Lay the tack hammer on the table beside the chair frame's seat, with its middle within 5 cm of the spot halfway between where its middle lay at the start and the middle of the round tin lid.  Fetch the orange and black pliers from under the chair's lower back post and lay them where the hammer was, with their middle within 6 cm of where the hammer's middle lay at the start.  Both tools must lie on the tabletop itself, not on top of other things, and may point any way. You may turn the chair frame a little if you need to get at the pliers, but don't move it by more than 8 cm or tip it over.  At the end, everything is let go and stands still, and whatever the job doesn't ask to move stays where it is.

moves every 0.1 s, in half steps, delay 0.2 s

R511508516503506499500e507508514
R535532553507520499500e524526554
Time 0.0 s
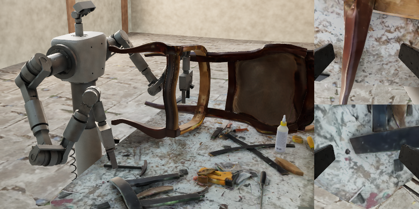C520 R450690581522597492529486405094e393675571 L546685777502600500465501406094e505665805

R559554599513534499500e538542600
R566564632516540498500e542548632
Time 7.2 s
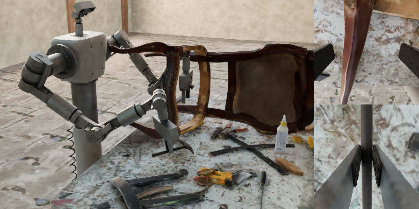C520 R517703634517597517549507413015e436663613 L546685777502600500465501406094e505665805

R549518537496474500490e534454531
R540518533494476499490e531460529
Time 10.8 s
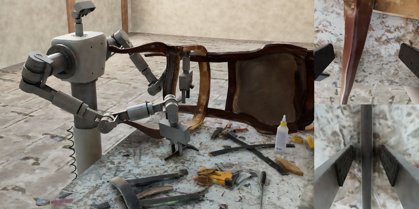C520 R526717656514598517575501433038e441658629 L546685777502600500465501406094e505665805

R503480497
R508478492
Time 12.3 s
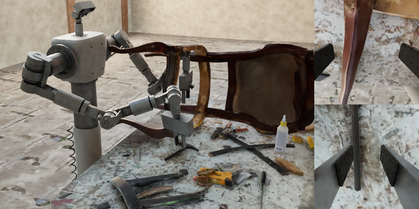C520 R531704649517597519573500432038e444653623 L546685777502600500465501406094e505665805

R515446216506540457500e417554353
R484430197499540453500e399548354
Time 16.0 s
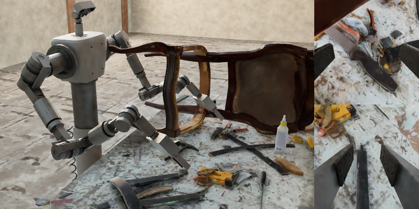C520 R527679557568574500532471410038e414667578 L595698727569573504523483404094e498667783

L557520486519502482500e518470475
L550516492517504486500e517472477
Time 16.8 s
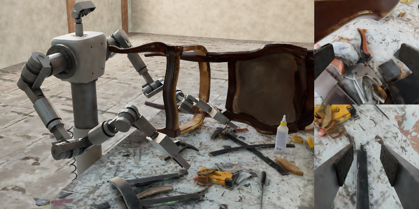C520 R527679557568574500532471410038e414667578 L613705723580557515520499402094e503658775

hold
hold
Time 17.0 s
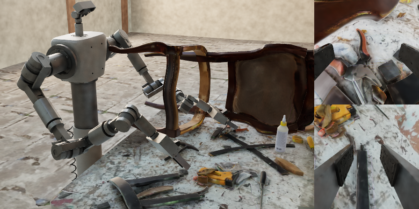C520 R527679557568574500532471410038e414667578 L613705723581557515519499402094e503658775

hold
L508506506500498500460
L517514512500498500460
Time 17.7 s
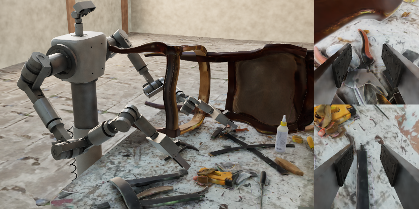C520 R527679557568574500532471410038e414667578 L616708725581557517520500402038e504656774

L516510507500498500500
L519514506
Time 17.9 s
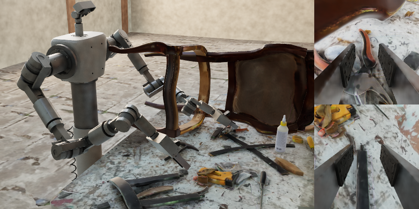C520 R527679557568574500532471410038e414667578 L618709726581557517521500402032e505655773

L515510505
L515512505e513476490
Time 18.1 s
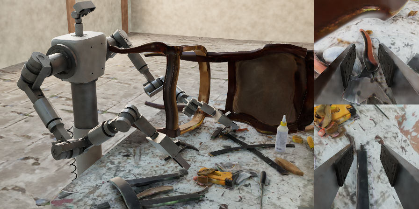C520 R527679557568574500532471410038e414667578 L620711727580557518522500402031e505653772

L521516507498498499500e514468484
L518508504
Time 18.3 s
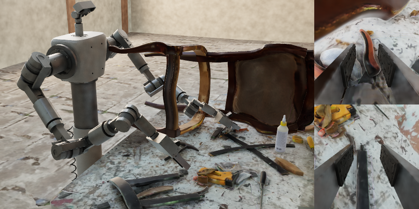C520 R527679557568574500532471410038e414667578 L622713727580557518522500402031e507650770

L511504500
L509504500
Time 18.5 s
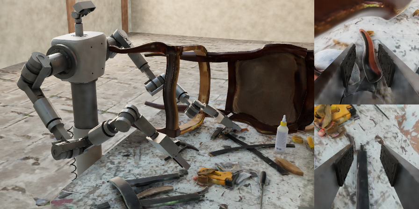C520 R527679557568574500532471410038e414667578 L624714729580557519523499403031e507648769

L506502501500500500493
L503500499500500500493
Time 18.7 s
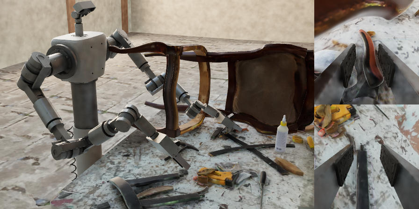C520 R527679557568574500532471410038e414667578 L625715729580557519523499403031e508646768

L500500500500500500492
L500500500500500500493
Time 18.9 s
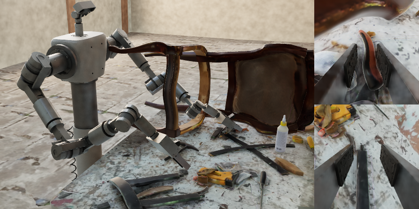C520 R527679557568574500532471410038e414667578 L625715729580557519523499403025e508646767

L500502500500500500492
L500500500500500500493
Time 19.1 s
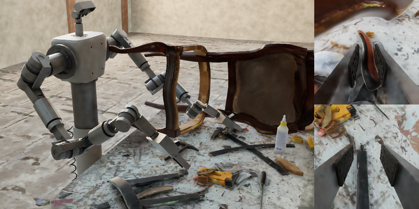C520 R527679557568574500532471410038e414667578 L625715729580557518523499403020e508645767

L500500500500500500482
L500500500500500500482
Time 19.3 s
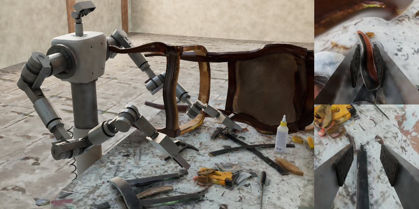C520 R527679557568574500532471410038e414667578 L625715729580556518523499403018e508645767

L500500500500500500483
hold
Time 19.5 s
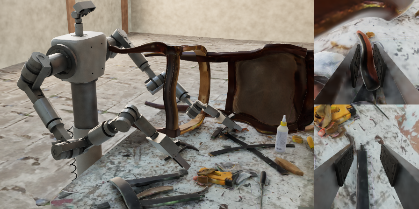C520 R527679557568574500532471410038e414667578 L625715729580556518523499403018e508645767

hold
L500488500
L500476500
L500478500
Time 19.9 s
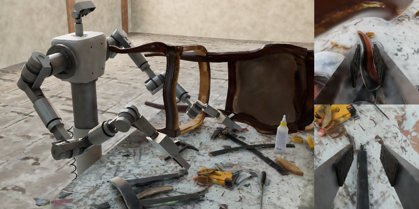C520 R527679557568574500532471410038e414667578 L625714728580557518523499403018e508646767

L496482494
L489484484500500504490
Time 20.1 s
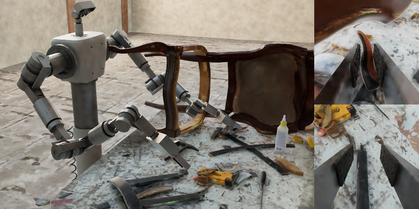C520 R527679557568574500532471410038e414667578 L625712728580557518522499403018e508646768

L492492488
L494494484
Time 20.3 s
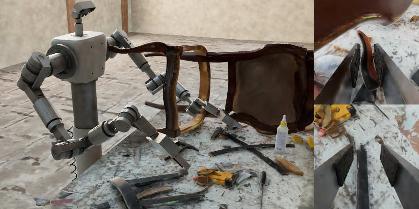C520 R527679557568574500532471410038e414667578 L624710728580557519523500403018e508646769

L487496479498500504490
L485496476
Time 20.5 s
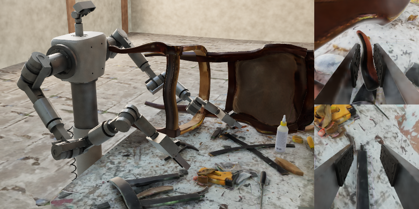C520 R527679557568574500532471410038e414667578 L624710726579558518523500403018e508646768

L487496475498500504490
L489496480499500506490e503480484
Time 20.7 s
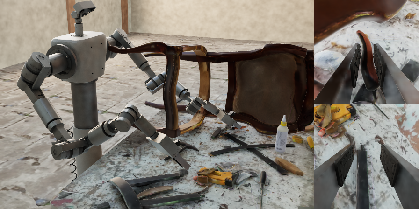C520 R527679557568574500532471410038e414667578 L622709724578559518523500403018e508645766

L487494479
L486494476498500504490
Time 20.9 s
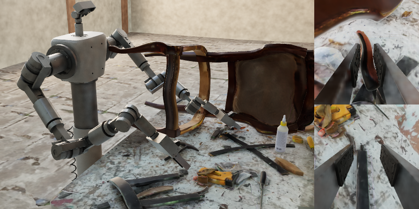C520 R527679557568574500532471410038e414667578 L621709722577561518523499403018e507644764

L487496475498500505490
L487494475500500504490
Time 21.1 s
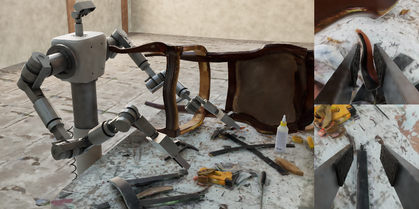C520 R527679557568574500532471410038e414667578 L619709720576562518523500403018e507642762

L488496477500500504490
L492486483
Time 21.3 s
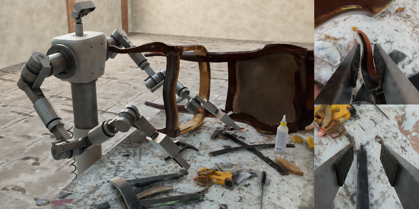C520 R527679557568574500532471410038e414667578 L618708717575564518523500403018e507640760

L494476489e508502512
L495474491e509504515
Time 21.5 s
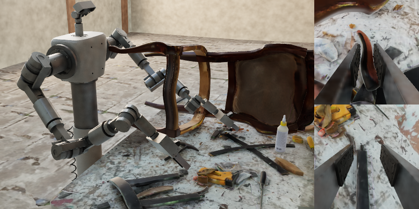C520 R527679557568574500532471410038e414667578 L617708715574565518523500403018e506638757

L497482497
L499480497
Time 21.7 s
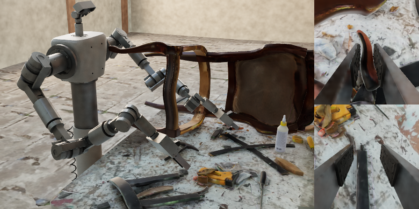C520 R527679557568574500532471410038e414667578 L616705713574565517523500403018e507637758

L499476497
L499474497
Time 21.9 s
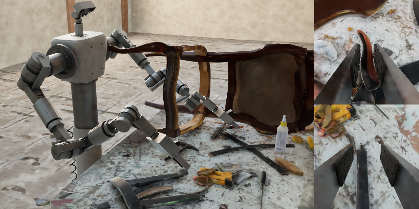C520 R527679557568574500532471410038e414667578 L615703712574565517523500403018e507637758

L499472497
L499472497
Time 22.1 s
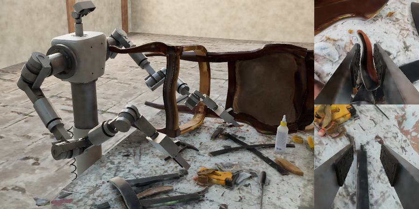C520 R527679557568574500532471410038e414667578 L615700712574565517523500403018e508637759

L499480497
L500492500
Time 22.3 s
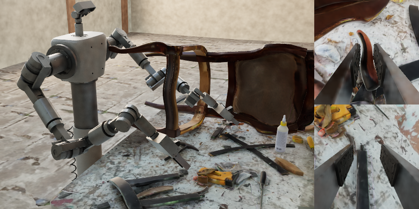C520 R527679557568574500532471410038e414667578 L615697712574565517523500403018e508637759

hold
hold
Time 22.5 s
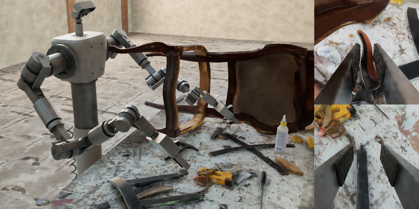C520 R527679557568574500532471410038e414667578 L615695712574565517523500403018e508637760

hold
hold
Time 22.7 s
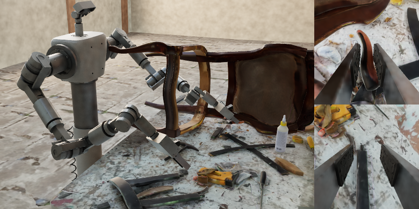C520 R527679557568574500532471410038e414667578 L615695712574565517523500403018e509637760

L498500499e501506507
L495506498500504504490e503508512
L487514499500508511490e507514523
L479518497498512514490e508518530
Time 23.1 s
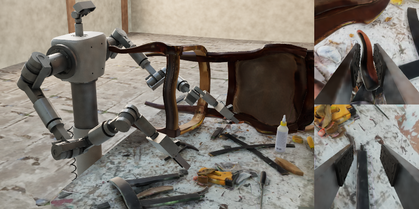C520 R527679557568574500532471410038e414667578 L615696711573566517522500403018e509637760

L472522494498516519490e512520536
L462524492498520523490e513518541
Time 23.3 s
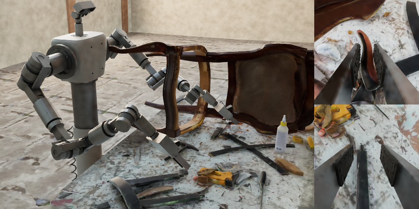C520 R527679557568574500532471410038e414667578 L613697711571569514518501402018e510638763

L451522487498526525490e512520547
L443518486495532526490e513524554
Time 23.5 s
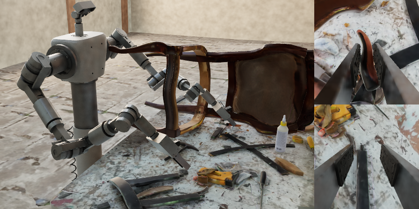C520 R527679557568574500532471410038e414667578 L609700710566575508511501401018e511640767

L431512482495538526490e513524558
L419504479496546524490e512522562
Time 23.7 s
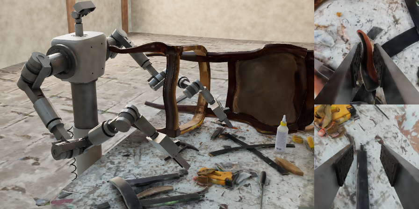C520 R527679557568574500532471410038e414667578 L604701708559581500499501400018e512643772

L409494479494552524490e510522566
L396484482493558521490e509522568
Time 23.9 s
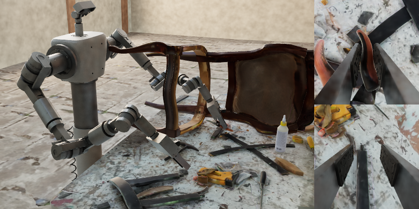C520 R527679557568574500532471410038e414667578 L593702705547587487478497403018e514646780

L384474485492562518490e506520570
L374468492490566513490e504518570
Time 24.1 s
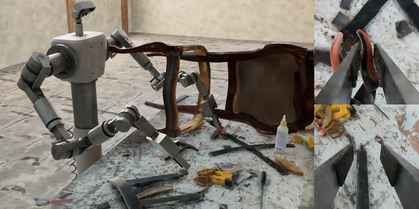C520 R527679557568574500532471410038e414667578 L585700703539589478462494408018e515647785

L368460502490568509490e503518571
L363456513490570507490e500512568
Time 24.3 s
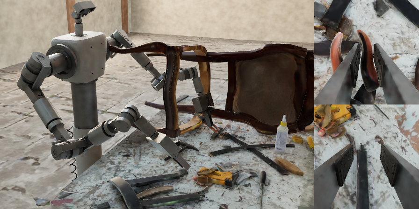C520 R527679557568574500532471410038e414667578 L569695701524590463435487425018e515650795

L359452521490570502490e499510565
L359452531489566500490e497508565
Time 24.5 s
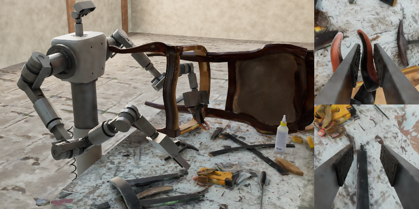C520 R527679557568574500532471410038e414667578 L557692702514589457422483440018e515651800

L364458540488564497490e496508562
L375462545488560497490e495506555
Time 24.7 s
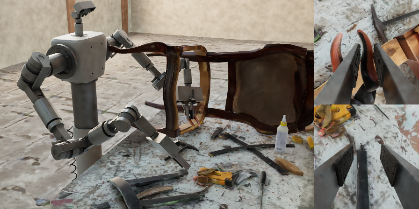C520 R527679557568574500532471410038e414667578 L538685705498587450407481470018e515652809

L387466548491554496490e495502546
L402470544491546496490e496500538
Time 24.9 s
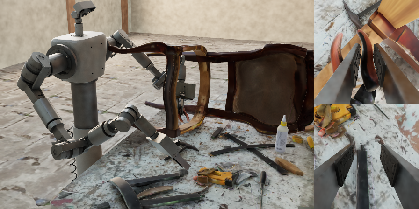C520 R527679557568574500532471410038e414667578 L528681709490585448402482488018e515653814

L419478538493536497490e497500531
L442486531496526498490e497500521
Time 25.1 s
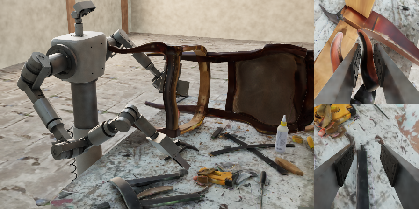C520 R527679557568574500532471410038e414667578 L516677714481583448402483509018e515653818

L468492518498516499490e500500511
L488498508e500500504
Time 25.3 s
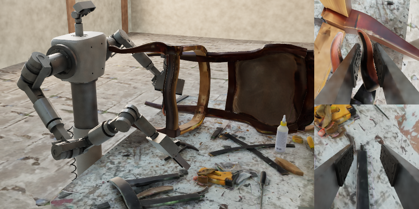C520 R527679557568574500532471410038e414667578 L508675718476582448403485521018e514653821

L497500503
hold
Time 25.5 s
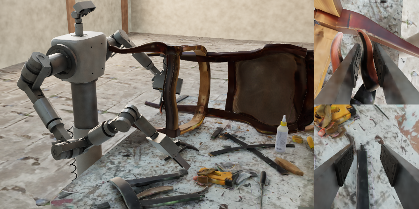C520 R527679557568574500532471410038e414667578 L506675719474582449404486525018e514653822

hold
hold
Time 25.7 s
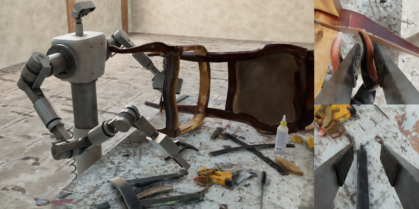C520 R527679557568574500532471410038e414667578 L506675719474582449404486526018e514653822

L482506492497504503490e494508499
L438518472487516510490e481528498
L386528451475530517490e463552499
L347526441464536526490e448568499
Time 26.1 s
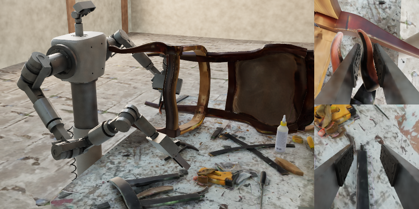C520 R527679557568574500532471410038e414667578 L503675718471580447405485529018e513655822

L330512439458534531490e436574500
L335496444455528532490e431572502
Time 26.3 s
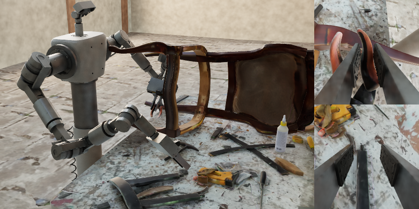C520 R527679557568574500532471410038e414667578 L489678712459571443411483543018e509660822

L356484454458518530490e432564505
L390480466467510525490e443550505
